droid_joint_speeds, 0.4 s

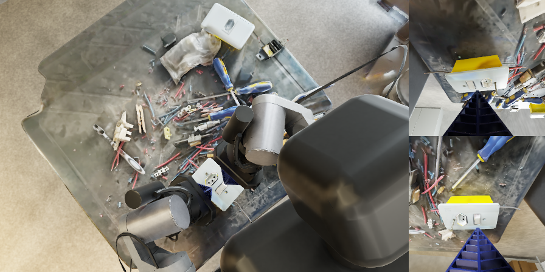R joints -12 -3 38 -112 -20 101 33, 187 39 93, -6 26 -96, -97 -24 0, 0. L joints 11 6 -8 -125 32 97 -17, 194 88 86, 3 -42 -91, 100 8 -1, 0. Camera 119 148 1276, 16 -10 -98, -55 -84 0

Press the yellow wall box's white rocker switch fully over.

[0.00, 0.00, 0.00, 0.00, 0.00, 0.00, 0.00, 1.00, -0.01, 0.00, -0.03, 0.05, -0.01, -0.05, 0.02, 1.00]
